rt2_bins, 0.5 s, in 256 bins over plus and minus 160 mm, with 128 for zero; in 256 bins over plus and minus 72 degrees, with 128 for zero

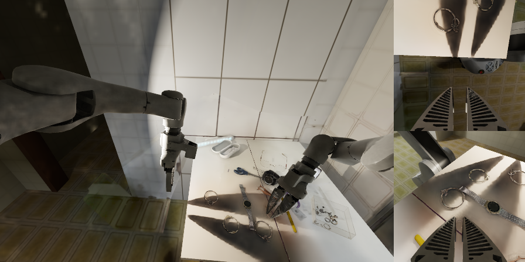R 412 -283 18, -33 50 -80, 84 55 0, 15. L 481 135 99, -22 10 -97, -97 2 23, 29. Base. Camera 47 26 648, 84 0 -54, 0 -100 1

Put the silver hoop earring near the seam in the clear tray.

0 128 128 129 128 128 128 192 128 128 128 128 128 128 193 128 128 128
